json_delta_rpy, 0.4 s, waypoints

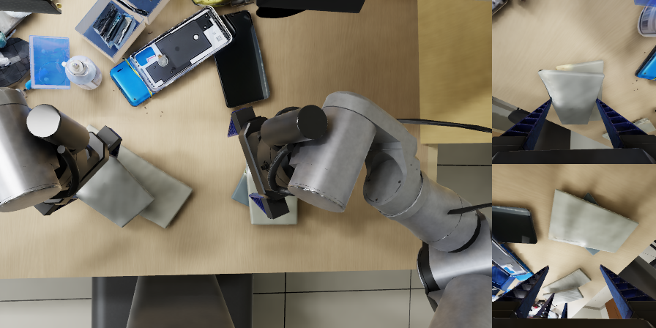R 260 -115 84, -6 15 -99, -93 -36 0, 103. L 238 129 46, -13 -13 -98, 74 -67 -1, 91. Camera 286 6 859, -3 -16 -99, 2 -99 16

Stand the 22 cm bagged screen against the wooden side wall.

{"right": {"position": {"x": -15.3, "y": 94.4, "z": -15.1}, "rotation": {"roll": 0.6, "pitch": 0.4, "yaw": -25.9}}, "left": {"position": {"x": -39.6, "y": 82.5, "z": 3.0}, "rotation": {"roll": -0.2, "pitch": -0.2, "yaw": 0.0}, "grip": 0.58}}
